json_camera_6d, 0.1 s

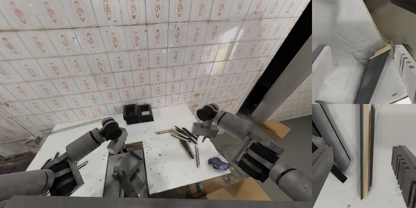R 314 260 757, 0 81 59, 98 11 -15, 36. L -230 314 744, 6 75 66, 29 -64 71, 39. Base. Camera 795, -2 -77 -64
{"right": {"position": [0.314, 0.260, 0.757], "rotation": [0.188, -0.582, 0.791, 0.982, 0.108, -0.154], "gripper": 0.036}, "left": {"position": [-0.230, 0.314, 0.744], "rotation": [-0.954, -0.151, 0.260, 0.294, -0.645, 0.705], "gripper": 0.039}, "base": [0.000, 0.000, 0.000]}

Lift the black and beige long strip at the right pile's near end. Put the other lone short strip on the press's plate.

{"right": {"position": [0.314, 0.271, 0.757], "rotation": [0.188, -0.580, 0.792, 0.982, 0.108, -0.154], "gripper": 0.035}, "left": {"position": [-0.280, 0.307, 0.744], "rotation": [-0.993, 0.009, 0.121, 0.083, -0.677, 0.731], "gripper": 0.039}, "base": [0.000, 0.000, 0.000]}
